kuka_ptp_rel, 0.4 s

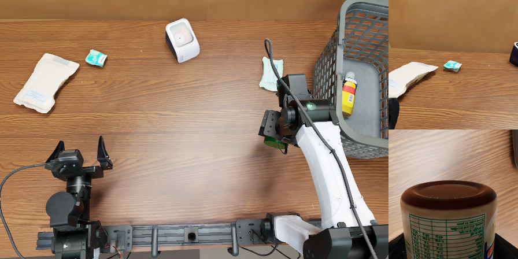R joints 0 80 65 -68 8 21, 263 -272 167, 15 -15 -98, -37 -92 8, 66. L joints 3 1 0 -5 0 -2, 244 259 191, 99 6 -9, 6 -100 3, 98. Camera 50 -2 903, 30 -4 -95, -5 -100 3

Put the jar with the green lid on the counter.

R: PTP_REL {A1 -0.09, A2 3.98, A3 -7.18, A4 7.74, A5 -0.69, A6 -3.98}
R: GRIP(55.6)
